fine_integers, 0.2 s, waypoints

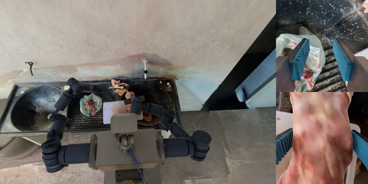R 465 -35 72, 46 13 -88, 22 -98 -3, 68. L 557 282 82, 27 -31 -91, -25 -94 24, 32. Camera -185 -44 1234, 53 -3 -85, -6 -100 0
46452,-3479,7238,-29464,-3126,-7514,6775,55739,28241,8160,28074,-3129,4458,3155

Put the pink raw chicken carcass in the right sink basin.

46959,-18891,5886,-28864,-3420,-7209,2723,61026,22820,7879,24788,-11694,7392,3183
